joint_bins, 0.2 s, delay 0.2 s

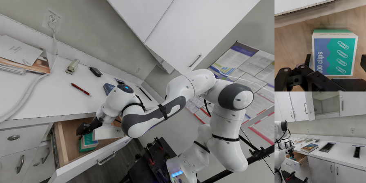R joints 36 39 7 -113 -12 152 66, 439 417 -105, 0 0 -100, 27 96 -1, 88. Camera 243 687 356, 46 -84 -29, -59 -53 60

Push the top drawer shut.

129 110 133 114 130 124 126 169
